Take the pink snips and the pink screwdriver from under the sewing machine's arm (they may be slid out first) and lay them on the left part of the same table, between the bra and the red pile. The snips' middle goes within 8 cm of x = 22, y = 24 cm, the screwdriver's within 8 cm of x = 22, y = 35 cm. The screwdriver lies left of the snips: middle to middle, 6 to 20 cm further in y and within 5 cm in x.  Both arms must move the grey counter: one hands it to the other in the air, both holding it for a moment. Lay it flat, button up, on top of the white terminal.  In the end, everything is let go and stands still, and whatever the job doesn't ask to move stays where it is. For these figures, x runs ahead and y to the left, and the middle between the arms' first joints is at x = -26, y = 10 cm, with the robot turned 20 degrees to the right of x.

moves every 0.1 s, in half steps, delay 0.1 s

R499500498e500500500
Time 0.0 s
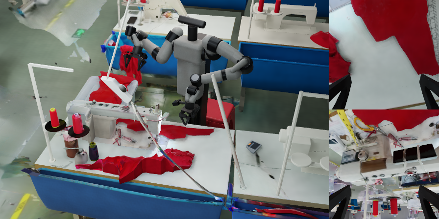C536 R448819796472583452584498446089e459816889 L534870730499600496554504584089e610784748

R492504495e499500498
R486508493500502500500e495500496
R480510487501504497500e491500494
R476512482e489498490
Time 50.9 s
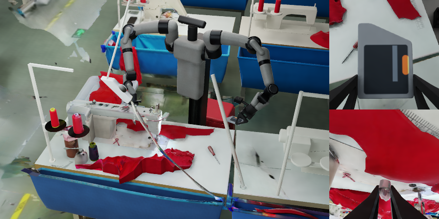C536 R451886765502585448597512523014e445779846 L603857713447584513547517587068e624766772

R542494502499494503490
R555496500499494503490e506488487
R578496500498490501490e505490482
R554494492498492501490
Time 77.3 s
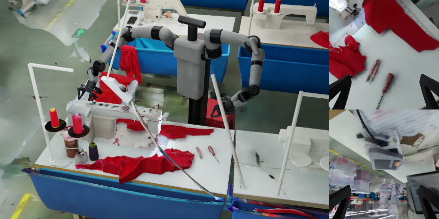C536 R368877791459577451576500435089e441789859 L571851719438576519566537566089e623765772

hold
hold
hold
hold
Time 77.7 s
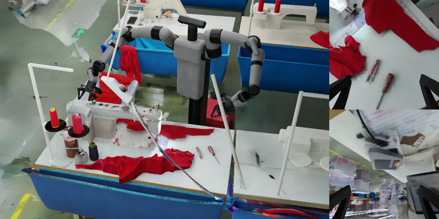C536 R368877791459577451576500435089e441789859 L571851719438576519566537566089e623765772

done
